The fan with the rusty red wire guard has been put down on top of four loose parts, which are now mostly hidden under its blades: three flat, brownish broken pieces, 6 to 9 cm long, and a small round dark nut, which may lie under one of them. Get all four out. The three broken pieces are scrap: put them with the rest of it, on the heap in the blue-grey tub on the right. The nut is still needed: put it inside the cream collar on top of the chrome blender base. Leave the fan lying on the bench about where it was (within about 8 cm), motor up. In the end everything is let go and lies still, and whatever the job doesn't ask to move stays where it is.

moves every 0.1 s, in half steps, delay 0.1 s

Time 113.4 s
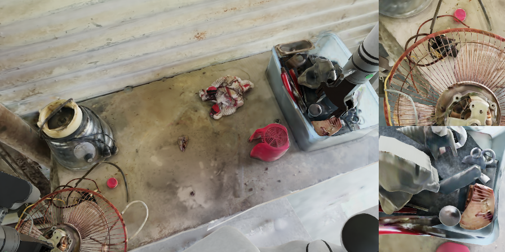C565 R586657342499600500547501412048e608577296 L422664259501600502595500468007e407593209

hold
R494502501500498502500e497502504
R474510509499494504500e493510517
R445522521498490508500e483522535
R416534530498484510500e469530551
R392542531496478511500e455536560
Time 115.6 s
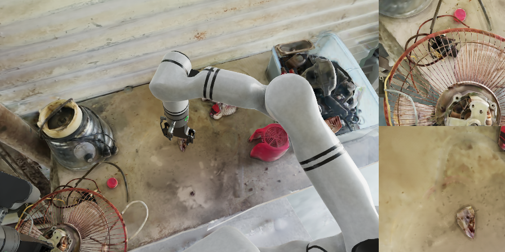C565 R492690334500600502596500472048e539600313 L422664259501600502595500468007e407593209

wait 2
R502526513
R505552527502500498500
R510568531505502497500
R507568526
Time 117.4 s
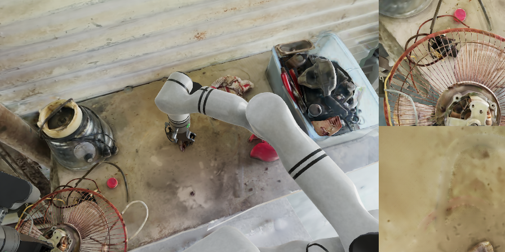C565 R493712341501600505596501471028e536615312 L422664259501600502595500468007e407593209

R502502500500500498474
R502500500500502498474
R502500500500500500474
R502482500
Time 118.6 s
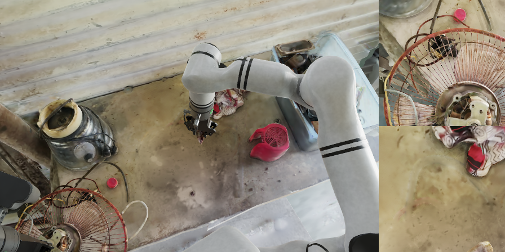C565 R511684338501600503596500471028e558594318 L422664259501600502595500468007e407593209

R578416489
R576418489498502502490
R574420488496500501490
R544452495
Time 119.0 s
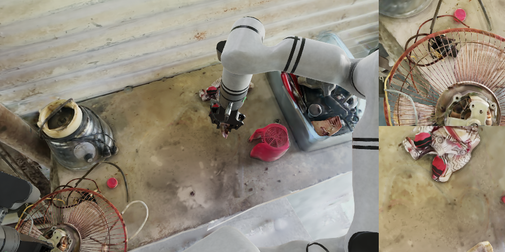C565 R527668335501600500596499472028e572585316 L422664259501600502595500468007e407593209

R512484500
R497498495
R496498497
R496498497
R496498497
hold
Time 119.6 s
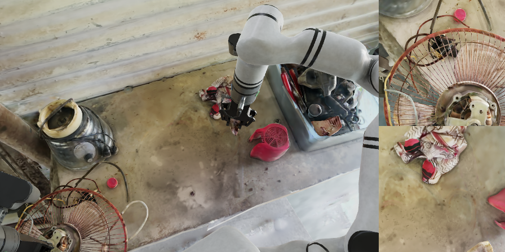C565 R528666335501600500596499471028e577583315 L422664259501600502595500468007e407593209

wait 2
R515502507500508502490e515500499
R560510526495524503490e546500493
R623522549493546503490e582498480
R680526561493564503490e608492463
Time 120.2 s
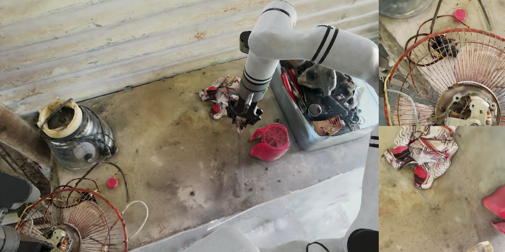C565 R540668339498600497590500456028e585582312 L422664259501600502595500468007e407593209

R718520552496574501490e613484443
R738510534501576496490e602476429
R728500511506570493490e581470424
R691492496506556491490e554472433
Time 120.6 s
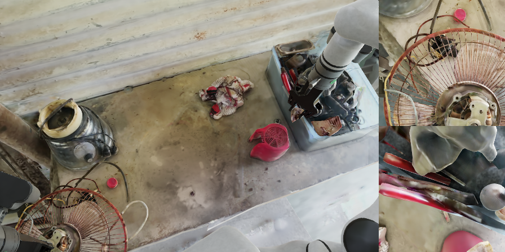C565 R584671346497600498557500418027e603579302 L422664259501600502595500468007e407593209

R624490492506534493490e529480457
R550494496502514498490e510490480
R511498498
hold
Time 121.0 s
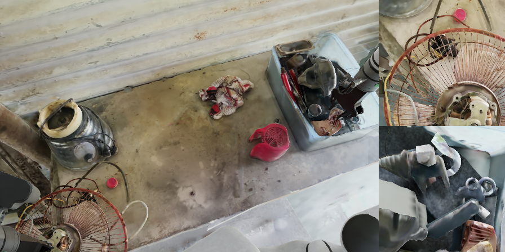C565 R600670345500600500544500410027e608576295 L422664259501600502595500468007e407593209

hold
hold
R504506501
R506512499
R504514499
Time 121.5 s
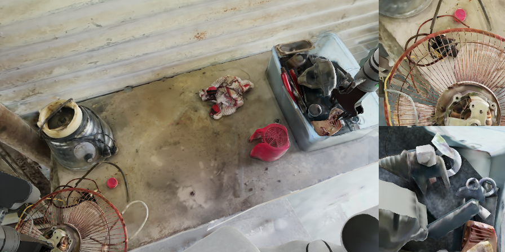C565 R600670346500600500544500410027e608576295 L422664259501600502595500468007e407593209

R505514497
R504516499
R505514497
R503514496e511512498
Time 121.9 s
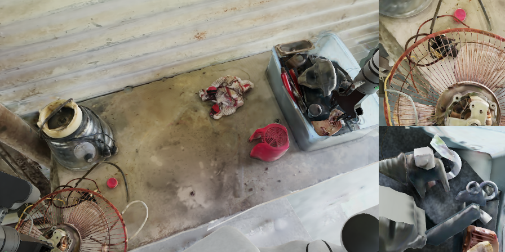C565 R601673346500600500544500410027e609577295 L422664259501600502595500468007e407593209

R502516498e513512498
R509518494498502498490
R505514497
R502514498
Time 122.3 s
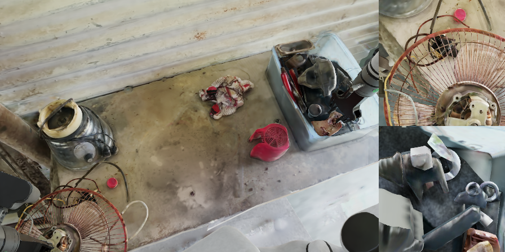C565 R602675346500600500544500410027e610579295 L422664259501600502595500468007e407593209

R505514497
R505516497
R502516498
R502516498
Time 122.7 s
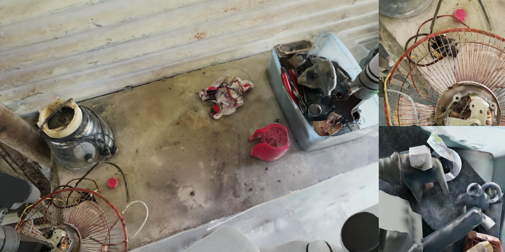C565 R602678346500600500544500410027e610579296 L422664259501600502595500468007e407593209

R502516498
R503516496
R501512496
R499512496
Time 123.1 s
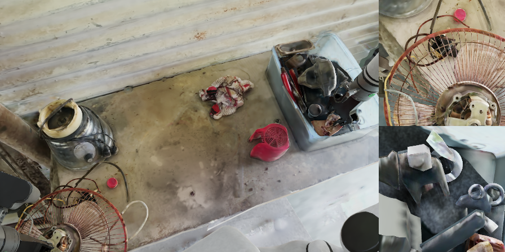C565 R602680346500600501544501410027e610580296 L422664259501600502595500468007e407593209

R500500500
R500500500
hold
hold
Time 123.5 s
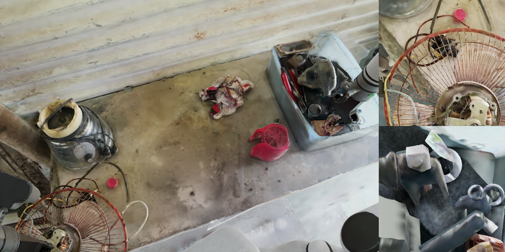C565 R603681346500600500544500410027e610580297 L422664259501600502595500468007e407593209

R498502500502500500514
R498502500502500500509
R500500498500500500506
hold
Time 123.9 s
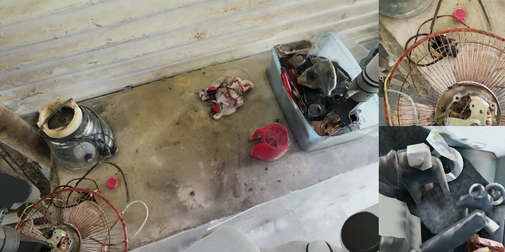C565 R602681346500600501544500410035e610580296 L422664259501600502595500468007e407593209

hold
hold
R494466499
R486434497500498500500
R458422496502482500500
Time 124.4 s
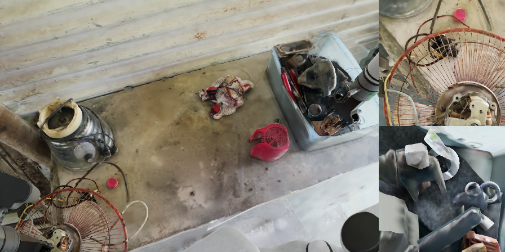C565 R601675345500600500545500410035e610578295 L422664259501600502595500468007e407593209

R433426487502466500500
R418428481502460500493
R416430481502460498493
R451460490500476498500
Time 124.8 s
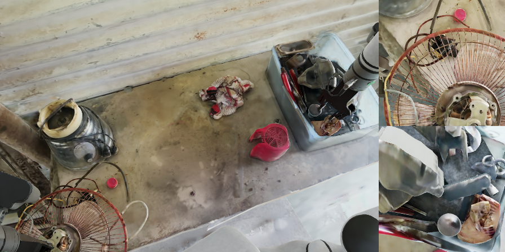C565 R586660341500600501566500425029e608574293 L422664259501600502595500468007e407593209

R486488497500494500500
hold
hold
hold
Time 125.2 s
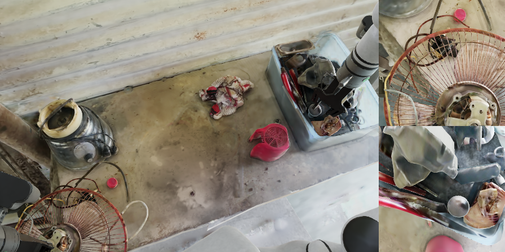C565 R584658341500600501568500427028e606574295 L422664259501600502595500468007e407593209

hold
R491506502500494500500e497502505
R462520505500480502500e490508520
R419536506500462502500e476518538
R381550503500444502500e458524555
R349560490499426504500e438526565
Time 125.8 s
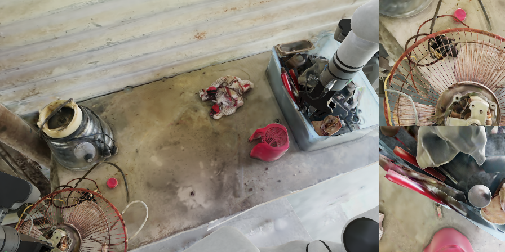C565 R570665342499600501584501446028e601576301 L422664259501600502595500468007e407593209

R324564471499412504500e419528567
R313564446502404502500e398526563
R313564417502398502500e381522552
R328562394502396500500e372518537
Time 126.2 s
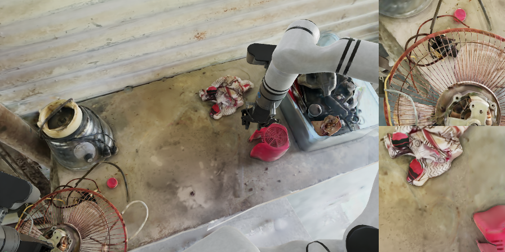C565 R533678333497600500599503510028e583581312 L422664259501600502595500468007e407593209

R352558376502398498500e368514518
R384554368502404498500e373510503
R417550373503414496500e386508489
R447544389501428494500e402508482
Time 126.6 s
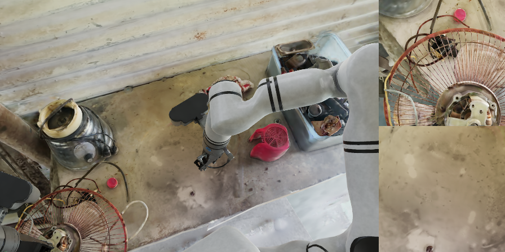C565 R508689308498600500571502571028e560584314 L422664259501600502595500468007e407593209

R468534414501446496500e426506481
R486520450500468498500e458502485
R498508481500486498500e483500493
R501502496
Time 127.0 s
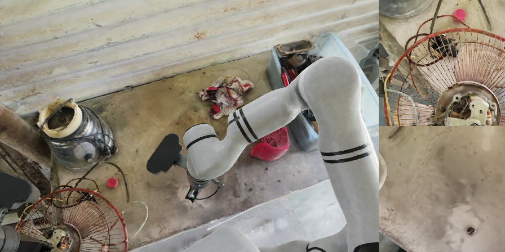C565 R504694296500600500550500586028e548585312 L422664259501600502595500468007e407593209

hold
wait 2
R493528507
R485556513
R488542510
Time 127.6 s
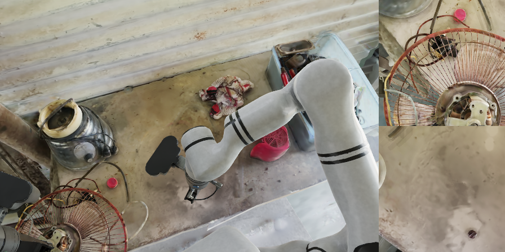C565 R503700297500600500550500587028e546588312 L422664259501600502595500468007e407593209

R491536504e496554518
R488546510e498566520
R499552504
R500542498
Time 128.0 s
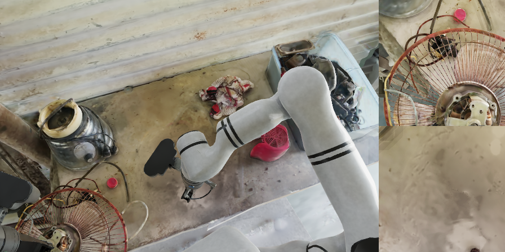C565 R502708299500600500550500587028e545598315 L422664259501600502595500468007e407593209

R498526500e504540509
R498516502e508540510
R500514500
R500510500
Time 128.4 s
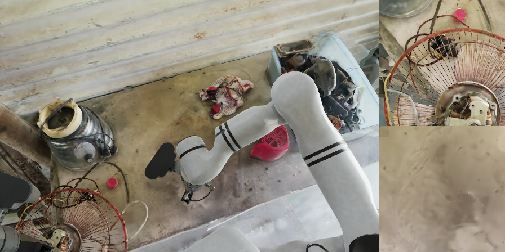C565 R502712298500600500549500587028e545604316 L422664259501600502595500468007e407593209

R498504502502502500472
R500502502502502500472e505512503
R500500500500500500485e505512503
R500502500500500500488
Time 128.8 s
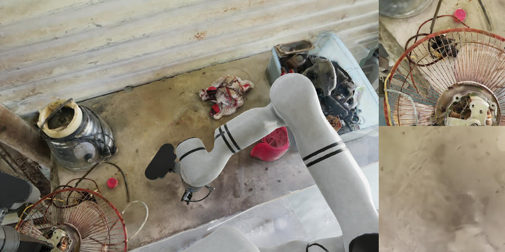C565 R501713299500600500550499587013e545605316 L422664259501600502595500468007e407593209

R498500502500500502488
R498500502500500502488
R500482502
R500464502
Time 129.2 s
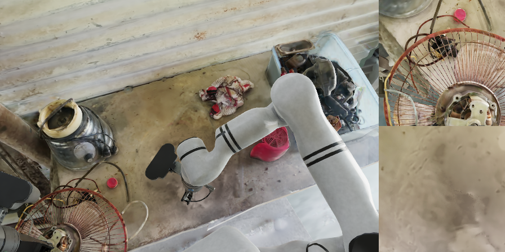C565 R501712299500600500550500587013e545604317 L422664259501600502595500468007e407593209

R480440508503500505490
R466424516506500509490
R442420527511498518490
R427426536514498523490
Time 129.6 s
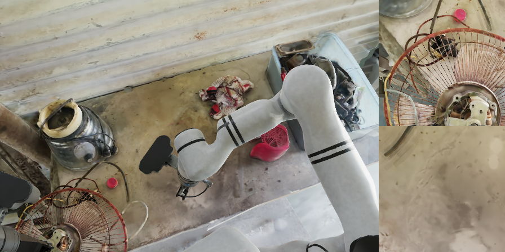C565 R495698301493600504550500587013e547597316 L422664259501600502595500468007e407593209

R419428539515498526490
R416428540515500527490
R416430540515500527490
R416430540515498526490
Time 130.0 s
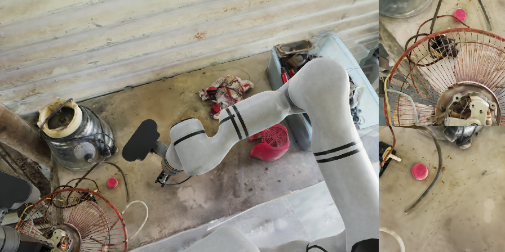C565 R478684309475596514549500587013e547591314 L422664259501600502595500468007e407593209

R417428538513498525490
R415428538513498527490
R416428540515500527490
R417428538515500526490
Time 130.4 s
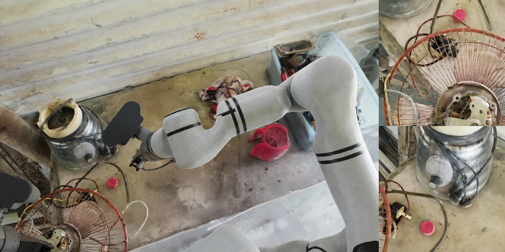C565 R461670317458588523548500588013e546588312 L422664259501600502595500468007e407593209

R417428536515498526490
R418430534513498525490
R420432535513498525490
R420432535513498525490
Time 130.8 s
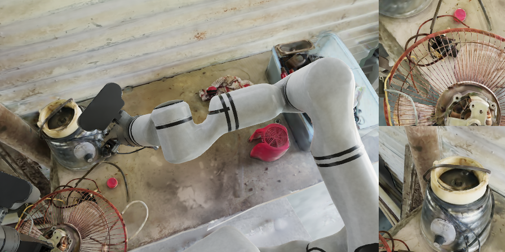C565 R443655325442575531547500588013e543587311 L422664259501600502595500468007e407593209

R453462519507498514490
R485488503
hold
hold
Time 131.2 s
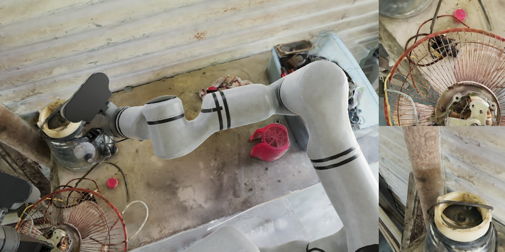C565 R438650327438571533546499589013e541587310 L422664259501600502595500468007e407593209

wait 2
R475510513501500504490
R450520525503500507490
R443530527503500507490
R442530527503500507490
